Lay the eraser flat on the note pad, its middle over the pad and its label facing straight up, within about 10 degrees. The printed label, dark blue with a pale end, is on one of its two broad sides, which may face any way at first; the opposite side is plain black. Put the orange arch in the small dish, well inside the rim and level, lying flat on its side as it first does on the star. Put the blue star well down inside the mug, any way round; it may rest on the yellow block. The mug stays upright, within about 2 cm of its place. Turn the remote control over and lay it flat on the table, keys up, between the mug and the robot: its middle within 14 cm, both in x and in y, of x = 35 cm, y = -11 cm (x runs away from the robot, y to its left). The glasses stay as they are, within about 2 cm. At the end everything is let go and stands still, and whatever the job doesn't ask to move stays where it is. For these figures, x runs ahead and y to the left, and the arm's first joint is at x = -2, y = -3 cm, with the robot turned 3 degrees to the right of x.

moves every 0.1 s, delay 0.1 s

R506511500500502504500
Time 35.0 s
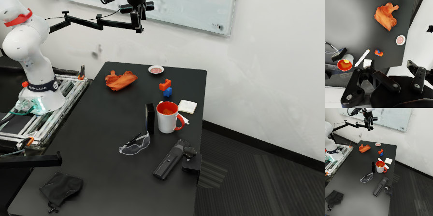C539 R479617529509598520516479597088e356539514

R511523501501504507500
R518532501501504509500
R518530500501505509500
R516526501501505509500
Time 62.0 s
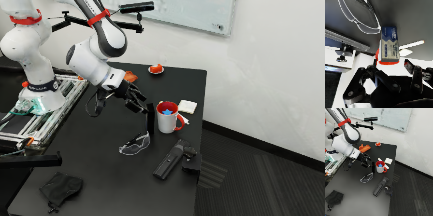C539 R487672467569572510485500599077e385541503

R504507499
R504506499
R505506500501500499500
R505506500
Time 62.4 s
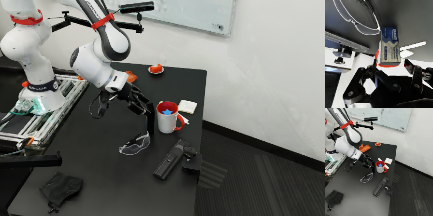C539 R489676467569572510486500599077e389542502

R504506500
R503504500
R502501500
hold
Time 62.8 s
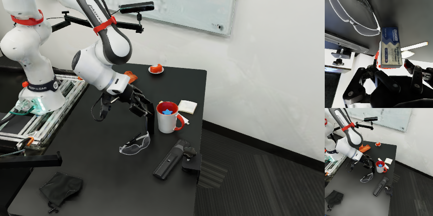C539 R490677467569571510486500599077e391543502

hold
hold
R500500500500499499460
R500500500500499499460
R500500500500500500460
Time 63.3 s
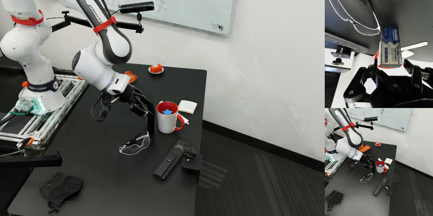C539 R490677467570571511485500599063e391543502

R500500500500500500460
R501500500500500500460
R500500500500500500460
R500500500500500500460
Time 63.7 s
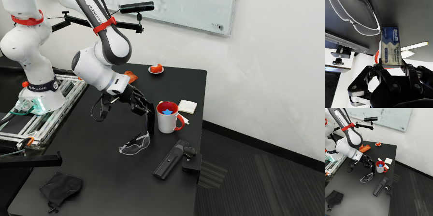C539 R490677467570571511485500599051e391542502

R498487500501506502460
R496474499502511503490
R497465503503510506490
R498474503504505507490
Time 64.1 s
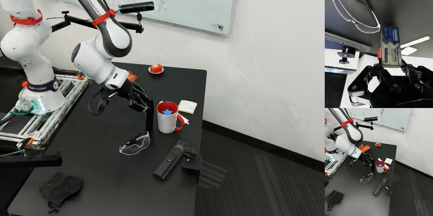C539 R489668467568573504497497600051e385541504

R498480501504503508490
R498481500504504507490
R499477502504505507490
R500481503504505507490
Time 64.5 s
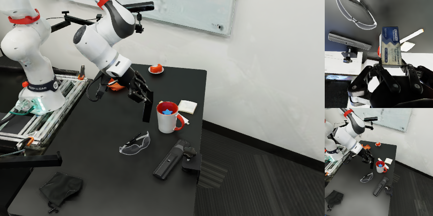C539 R490661467561579505503491600051e378539506

R501482502505505509490
R499484501504505508490
R503483503506507510490
R507484507508509513490
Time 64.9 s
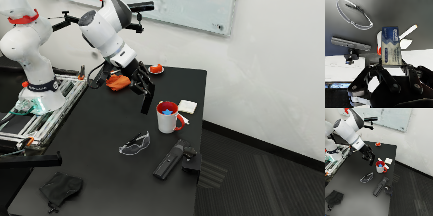C539 R491653468551585507514484598051e373538507

R514488509508509515490
R516492508508509515490
R518499509508509515490
R519501509508509514490
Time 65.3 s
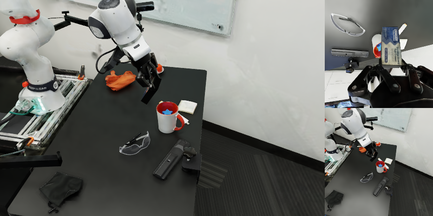C539 R497650473533593512532476592051e377539507

R520501510508510514490
R519502511508510514490
R520502511508509514490
R520502511508509514490
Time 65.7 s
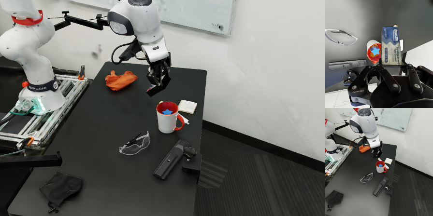C539 R505651478517596521550474582051e390543502

R520503511508509515490
R521504511508509514490
R521506510508509514490
R520508511509509514490
